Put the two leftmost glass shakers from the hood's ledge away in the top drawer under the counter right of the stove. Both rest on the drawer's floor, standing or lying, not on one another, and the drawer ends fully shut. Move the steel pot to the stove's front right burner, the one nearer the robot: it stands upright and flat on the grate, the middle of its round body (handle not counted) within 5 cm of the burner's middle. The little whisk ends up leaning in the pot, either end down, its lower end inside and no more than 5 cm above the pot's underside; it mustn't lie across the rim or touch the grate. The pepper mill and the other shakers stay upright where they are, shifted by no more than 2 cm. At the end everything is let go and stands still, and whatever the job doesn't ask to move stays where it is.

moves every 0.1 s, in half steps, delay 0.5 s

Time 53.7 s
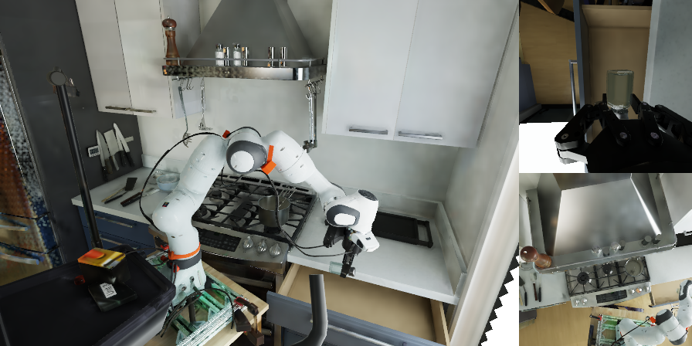C522 R586706479486599507540499591050e493576476

R513628511498494498490
R513596509496494496490
R513564507496494496490
R511542507496494496490
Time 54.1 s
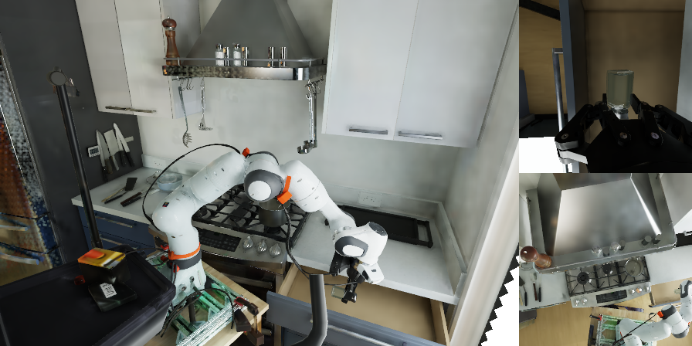C522 R587734477480597510542500591050e505596473

R509522507496492496490
R507512507496492496490
R505504507496494496490
R501502508496494498490
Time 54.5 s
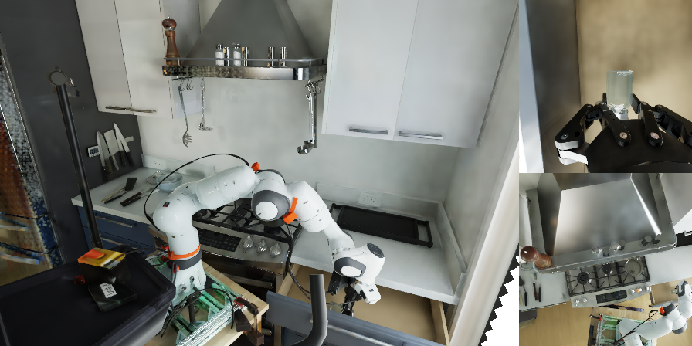C522 R588752477479597510542500591050e510610473

R499502508496494498490
R497502508496494498490
R497502508498494498490
R497502508
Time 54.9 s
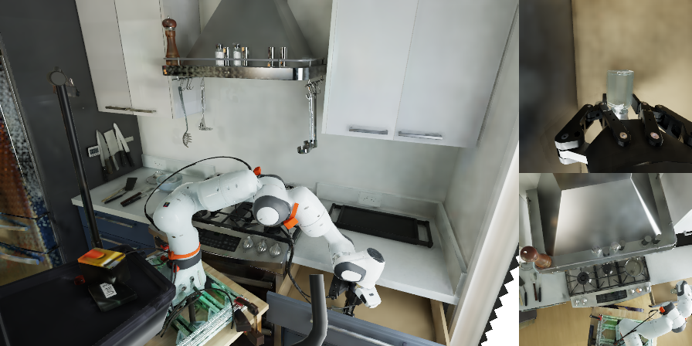C522 R589754477480597510542499591050e510614473

R493500505
R494500501
R494498499
R494496499
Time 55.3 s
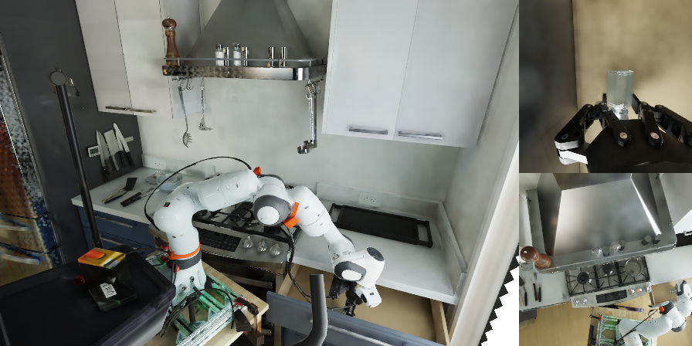C522 R589754478480598508539501592050e511614475

R496496500
R496494502
R498494500
R498492500
